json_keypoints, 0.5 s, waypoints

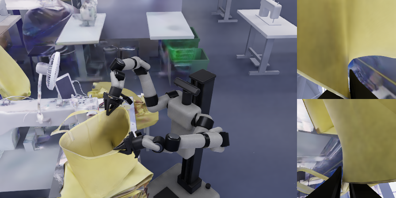R 532 -74 735, 59 15 -79, 5 97 22, 10. L 617 118 688, 67 -63 -39, -6 48 -87, 6. Base. Camera 1040 835 1517, -53 -63 -56, -76 65 0
{"right": {"points": [461.5, -92.2, 830.1, 531.5, -88.8, 731.5, 532.9, -59.3, 738.2]}, "left": {"points": [536.9, 194.4, 735.5, 615.9, 124.7, 676.6, 617.5, 112.1, 699.5]}, "base": [0.0, 0.0, 0.000]}

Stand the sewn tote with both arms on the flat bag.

{"right": {"points": [485.8, -120.5, 823.1, 556.7, -114.4, 725.9, 558.0, -94.9, 730.2]}, "left": {"points": [566.4, 163.1, 726.3, 645.1, 90.5, 671.2, 646.1, 81.0, 688.8]}, "base": [0.1, 0.0, 0.000]}
